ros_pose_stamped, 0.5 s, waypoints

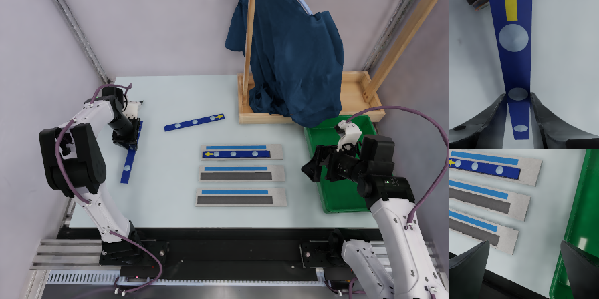R 226 -247 171, 69 40 -60, 28 -91 -29, 88. L 363 370 62, 23 -1 -97, -7 -100 -1, 25. Camera -126 11 858, 51 2 -86, 1 -100 -2
right_pose: {position: {x: 0.2263, y: -0.2474, z: 0.1709}, orientation: {x: -0.891, y: -0.069, z: -0.405, w: 0.196}}
right_gripper: {position: 0.0877}
left_pose: {position: {x: 0.3628, y: 0.3696, z: 0.0623}, orientation: {x: -0.993, y: 0.035, z: -0.113, w: 0.001}}
left_gripper: {position: 0.0254}

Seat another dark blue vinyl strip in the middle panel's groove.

right_pose: {position: {x: 0.2263, y: -0.2473, z: 0.1709}, orientation: {x: -0.890, y: -0.069, z: -0.405, w: 0.196}}
right_gripper: {position: 0.0880}
left_pose: {position: {x: 0.3241, y: 0.3341, z: 0.1064}, orientation: {x: -0.980, y: -0.168, z: -0.104, w: 0.019}}
left_gripper: {position: 0.0000}
